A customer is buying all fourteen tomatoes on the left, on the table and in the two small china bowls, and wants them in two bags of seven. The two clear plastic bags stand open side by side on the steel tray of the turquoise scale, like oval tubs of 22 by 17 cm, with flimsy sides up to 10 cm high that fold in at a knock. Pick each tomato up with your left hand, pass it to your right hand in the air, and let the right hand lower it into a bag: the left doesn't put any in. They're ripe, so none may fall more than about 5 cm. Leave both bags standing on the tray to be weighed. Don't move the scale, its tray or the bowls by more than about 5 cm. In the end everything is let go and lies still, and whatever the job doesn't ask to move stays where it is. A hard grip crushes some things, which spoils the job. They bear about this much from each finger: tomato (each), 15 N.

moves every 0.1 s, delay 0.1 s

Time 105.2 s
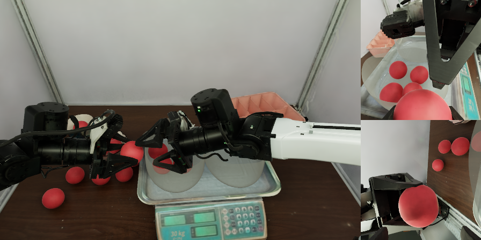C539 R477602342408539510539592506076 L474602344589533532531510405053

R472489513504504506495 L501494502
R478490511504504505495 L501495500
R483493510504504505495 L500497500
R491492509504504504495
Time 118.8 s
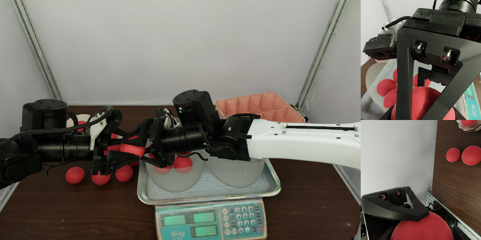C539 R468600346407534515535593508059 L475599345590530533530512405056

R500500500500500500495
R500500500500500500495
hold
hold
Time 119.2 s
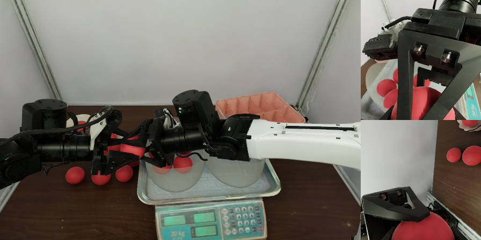C539 R468600346407533515535593508055 L475599345590530532530512405056

hold
L500501500500499500515
L500501500500499500515
L499502500500499501511
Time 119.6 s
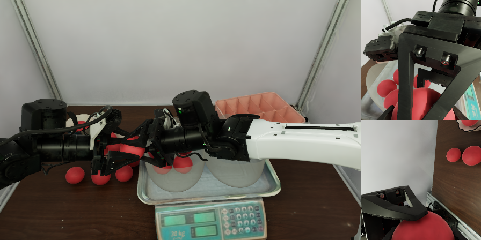C539 R468601346407534515535593507054 L475598345590528533530513406065

R501495499 L499509500497499502500
R501492499 L499515500496499504500
R501491499 L499515500496499504500
R510489498 L492512498496499504500
R519486498502499501500 L484509495496499503500
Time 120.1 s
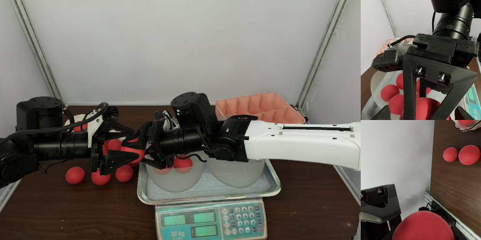C539 R468603346408535515537593507054 L475596345591526534531514406070

R531486504510495491500 L470514502492496506500
R542486511518492482500 L460517507489494508500
R542491518527487472500 L462536523480488515500
R540494525532485467500 L469551534472485521500
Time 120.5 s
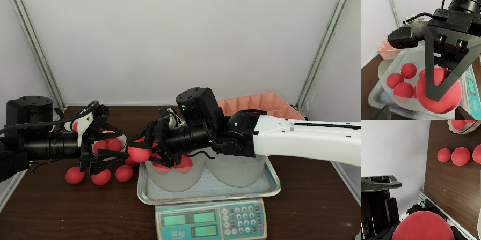C539 R473601347411543515545588515054 L466598347587532538537510408071

R537501526534483463500 L478559536466483524500
R534519527534483457500 L479567537463480526500
R535537529533484452500 L477567530463476528500
R538542531533484450500 L475557525465474527500
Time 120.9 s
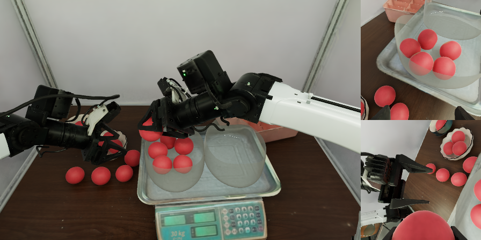C539 R479592354421558521560565548054 L461613359571560536551492414071

R541536531532485451500 L476551521465473527500
R542526532532485453500 L476551516464473528500
R539519529529487459500 L478549508464474528500
R536517525525489463500 L479546501465475527500
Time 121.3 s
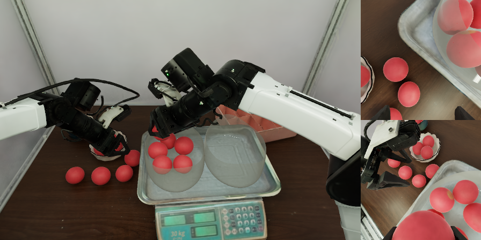C539 R486599362444576533569520570054 L456627370546584527572482433071

R530516519518491471500 L482538493469478524500
R523511516514494477500 L483531489472481521500
R517508511509496484500 L485522485478486517500
R512506508506498489500 L487514485483489514500
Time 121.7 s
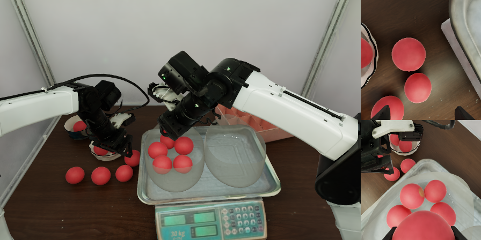C539 R492602367460581543564491576054 L453637373525596510587482454071

R509505505503498492500 L489508484488493510500
R508505504502499494500 L491505485492496507500
R507505503501499495500 L493504486494498506500
R506505503501500495500 L494504488495499505500
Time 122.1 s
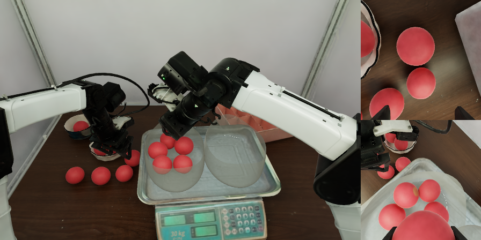C539 R493602368462581545563486577054 L452639372519598504591484462071

R506505503500500496500 L495504488495500505500
R505505503500500497500 L495503489495500504500
R503503502 L496503490496500504500
R501501501 L497503493497500502500
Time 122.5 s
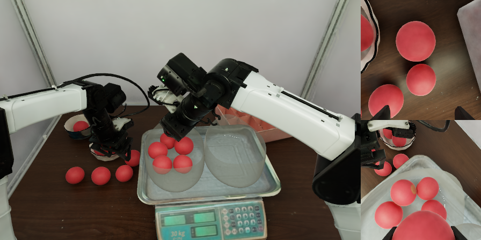C539 R494604368465582545562484577054 L451639370517599502592485463071

L498502497
L499502499
hold
hold
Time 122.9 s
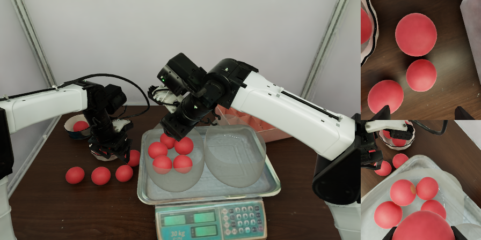C539 R494604368465582546561483577054 L451639369515599500592486463071

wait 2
R499508501498500498500 L501510499503500501500
R498515502497500496500 L503519498507499502500
R495529504495500493500 L505529498508499502500
R494540506493500491500 L508530502510499500500
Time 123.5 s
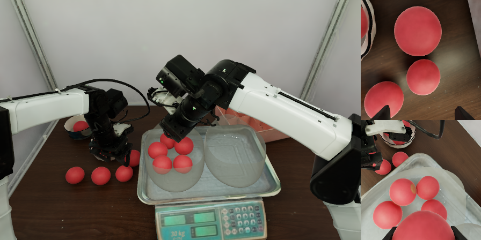C539 R494606368467583544561483577054 L450645367513599498592488463071

R495541507494500492500 L510521510512499498500
R497538506495500494500 L510518514511499497500
R500528506497500497500 L509513514509499497500
R500523506 L508512512507499497500
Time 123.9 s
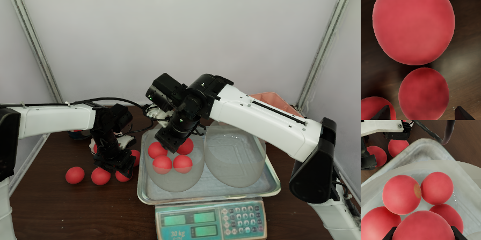C539 R492619370475588540559482578054 L452654366511599503592491463071

R499517507 L506511509505499498500
R497509507 L505510505503500499500
R500505505 L503507503
R500504504 L503505502
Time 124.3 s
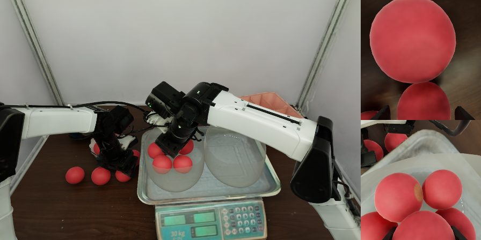C539 R492625371476589539559481578054 L453656368513599506592491463071

R501503503 L502504501502500499495
R501502503 L502504501502500500495
R501502503 L501504500501500500495
R501502503 L502502501501500500495
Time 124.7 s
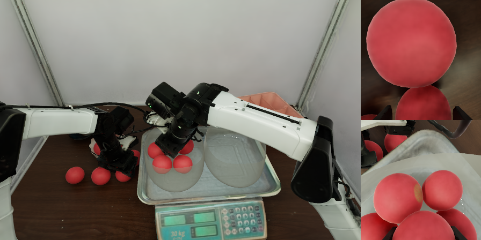C539 R492625371476589539559481578054 L453657368513599507592491463067

R501502503 L501501501501500499495
R500502502 L500501501501500500495
L500501500500500500495
L500499500500500500495
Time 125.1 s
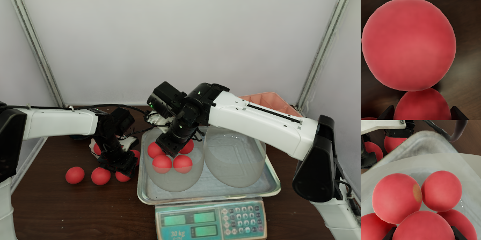C539 R492625371475588539559482579054 L453658368513599508592491463061

L500499500500500500495
L500499500500500500495
L500499500500500500495
L501499500500500500495
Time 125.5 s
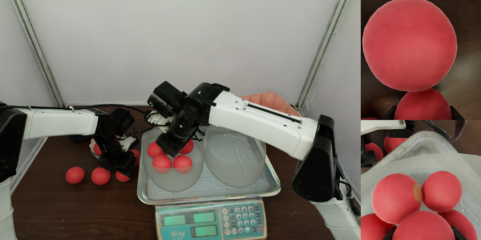C539 R492625371474588539559483579054 L453658368513599508592491463053

L501499500500500500495
hold
hold
hold
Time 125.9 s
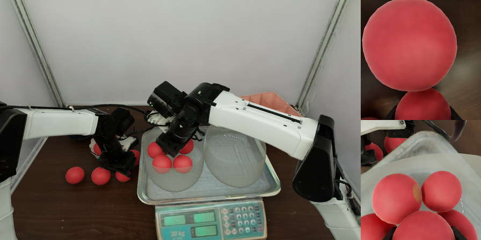C539 R492625371474588539559483579054 L453658368513599508592491463050

hold
R501501500499500499508 L500495500
R501501500499500499508 L500492500
R501495498499500500507 L498483499
R500488496 L497473499
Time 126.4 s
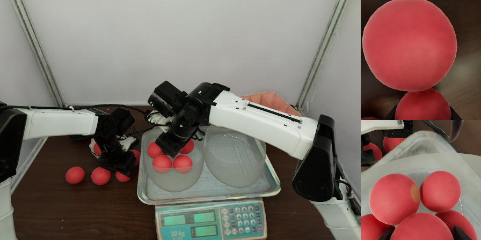C539 R492625372474589539560483578061 L453658368513599508592491463050

R500470493501500501500 L496458499
R501454490502500503500 L495445499502500498500
R501440484500503513517 L497441497510507492500
R502436477497505521517 L499443495517513486500
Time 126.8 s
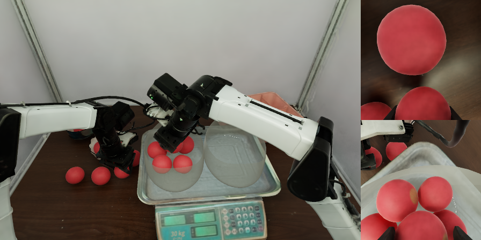C539 R491618373471587541560483578065 L453651368512599507592491463050

R502447469488509527511 L502446491525520481500
R497447464483511534500 L508451490529524477500
R491450465479514540500 L517449490533528473500
R487458467475514541500 L524443492537531470500
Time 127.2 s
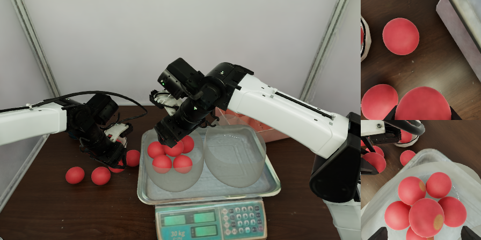C539 R493607366458584535568503574079 L453637362528593522584488447050

R485466468473515541500 L531436488540532468500
R482467469472514542500 L536431484542533467500
R481468468471514542500 L541426477542533467500
R480463468471513543500 L544423472542533468500
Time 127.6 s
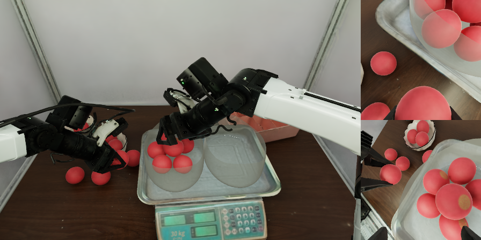C539 R492605357439575523572541556079 L458625357557573537564489424050

R480460470472513543500 L544426468538530471500
R480460471473512542500 L541431467534527474500
R479461474476510538500 L531444475527520479500
R478462476478508535500 L523455482521515484500
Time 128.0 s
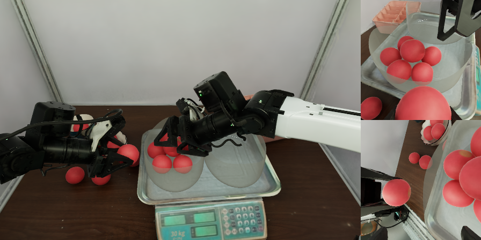C539 R490604350421559517561574530079 L469609347581546536540501408049

R476464481483506530500 L514467491515510488500
R475467480486504526500 L508476496512506492500
R472471483491501520500 L505480498510505493500
R470476486495500515500 L504483498509504494500
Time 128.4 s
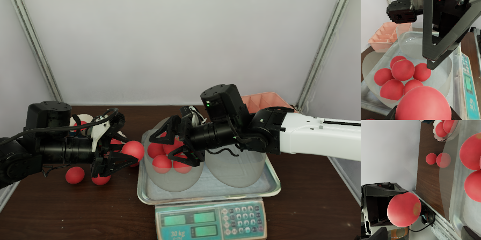C539 R486602348411543517545589511079 L473604345587537534534507406049

R468484491497499511500 L504484498508504494500
R465494494498498507500 L503485498508504495500
R465494496499498505495 L503485498507503495500
R465487497501499506495 L502488499505502496500
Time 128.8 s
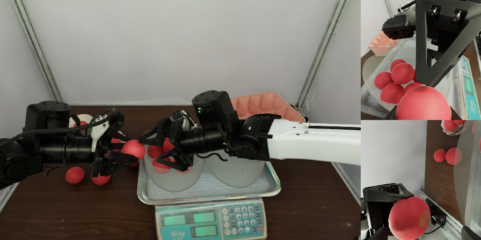C539 R478603347409538515539592506078 L474602345588534533532509406049

R472487495501499505495 L501491500504501497500
R477492494501499504495 L501493500503501498500
R484491492500499503495 L501495501
R488491492500499502495 L500495501
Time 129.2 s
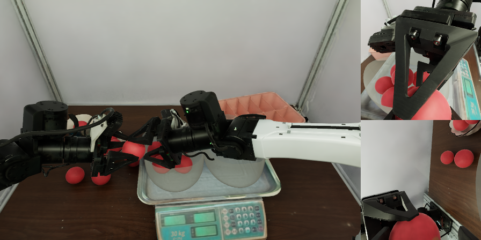C539 R472603348408535516536593508071 L474601344589531533531511405049

R490491491500499501495 L500495501
R491493491500498501495 L500496501
R491494491499498501495 L500498501
R492496491499498501495
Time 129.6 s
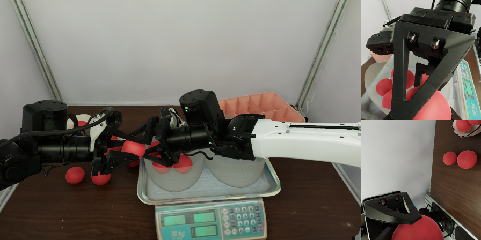C539 R471601348407534516535593508065 L475600344590530533530512405049

R493496491499499500495
R496498493499499500495
R498498496500499500495
R501498500500500500495 L499501501
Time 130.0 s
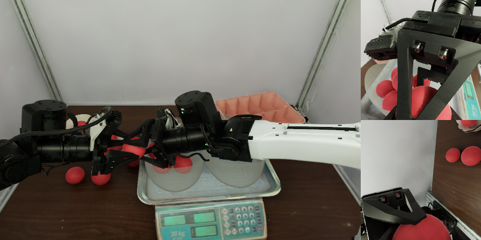C539 R469601346407533515535593508059 L475599344590529532530512405049

R501499501500500500495 L499501501
R502500502500500500495 L499501501
R502500501500500500495 L499501501
R502500501500500500495 L499501501
